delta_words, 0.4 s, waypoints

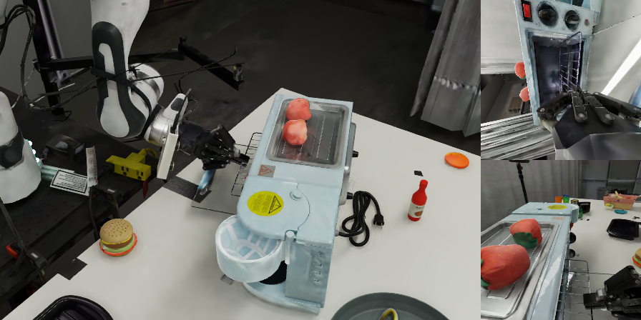R 1 765 939, 93 30 -22, -30 95 5, 6. Camera 860, 0 63 78, 100 1 0

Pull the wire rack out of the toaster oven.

R left 19 up 1 away 3 tipaway 1 close 6
